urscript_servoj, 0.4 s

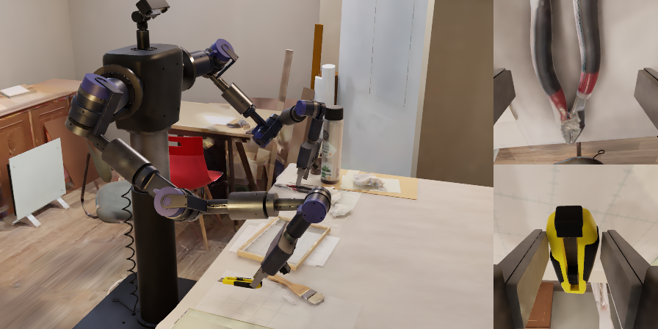R joints 153 -63 -107 -37 28 131 -3, 518 -439 61, -52 -6 -85, 11 -99 0, 31. L joints 49 69 -58 -90 -50 121 -47, 440 354 53, -21 1 -98, -10 -99 1, 72. Camera 943 -1674 876, -32 88 -34, 94 34 0
servoj([2.6739, -1.0994, -1.8695, -0.6432, 0.4915, 2.2806, -0.0480]) # right
rq_move(168) # right
servoj([0.8637, 1.2075, -1.0159, -1.5636, -0.8693, 2.1036, -0.8159]) # left
rq_move(50) # left

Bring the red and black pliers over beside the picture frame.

servoj([2.6693, -1.1050, -1.8085, -0.6820, 0.4340, 2.3191, -0.0601]) # right
rq_move(181) # right
servoj([0.9048, 1.2142, -1.0027, -1.5261, -0.8248, 2.0422, -0.7740]) # left
